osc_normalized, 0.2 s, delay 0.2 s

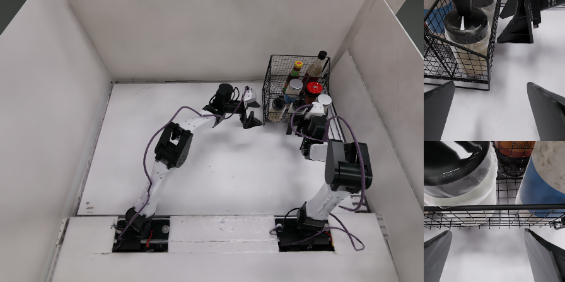R 436 -362 60, 91 -8 -40, -8 -100 0, 91. L 455 -168 114, 1 -99 -15, -100 -1 2, 92. Camera -147 33 940, 49 0 -87, -1 -100 -1

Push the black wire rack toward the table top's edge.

[0.133, -0.027, 0.008, -0.011, -0.054, 0.064, -0.99, 0.000, 0.000, 0.000, 0.000, 0.000, 0.000, -1.00]
